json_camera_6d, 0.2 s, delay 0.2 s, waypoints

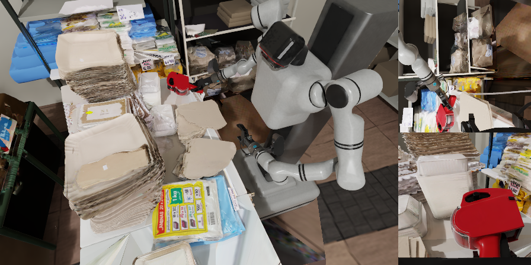R -33 -281 1325, -82 24 52, 15 -79 60, 50. L 199 -2 1052, -29 -48 83, 12 84 52, 65. Camera 957, 0 -60 -80
{"right": {"position": [-0.033, -0.281, 1.325], "rotation": [-0.551, -0.570, -0.610, 0.150, -0.787, 0.599], "gripper": 0.050}, "left": {"position": [0.199, -0.002, 1.052], "rotation": [0.950, -0.248, 0.188, 0.116, 0.843, 0.525], "gripper": 0.065}}

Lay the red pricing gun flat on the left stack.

{"right": {"position": [-0.035, -0.285, 1.322], "rotation": [-0.537, -0.573, -0.619, 0.150, -0.787, 0.598], "gripper": 0.009}, "left": {"position": [0.199, -0.002, 1.052], "rotation": [0.950, -0.249, 0.187, 0.118, 0.844, 0.524], "gripper": 0.066}}
